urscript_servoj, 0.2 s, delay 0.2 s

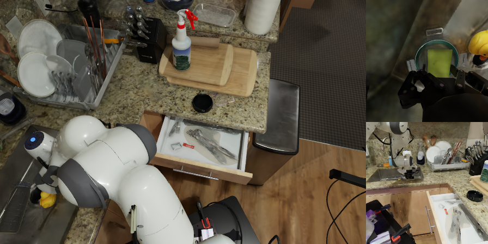R joints 9 47 22 -104 -30 146 54, 543 326 44, 0 0 -100, 9 100 0, 80. Camera 48 -5 1073, 47 -18 -87, -38 -92 -1
servoj([0.1547, 0.8219, 0.3901, -1.8160, -0.5155, 2.5444, 0.9365])
rq_move(25)

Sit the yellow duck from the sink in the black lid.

servoj([0.1448, 0.7800, 0.4100, -1.8313, -0.4968, 2.5158, 0.9301])
